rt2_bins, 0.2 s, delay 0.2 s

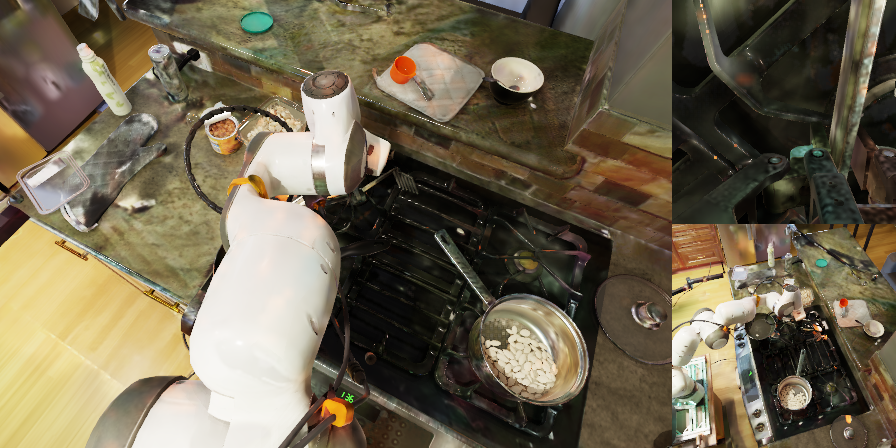R 738 214 285, 16 -12 -98, 63 77 1, 18. Camera 319 41 987, 42 21 -88, 49 -87 3

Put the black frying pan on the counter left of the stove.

0 125 130 146 128 126 129 164
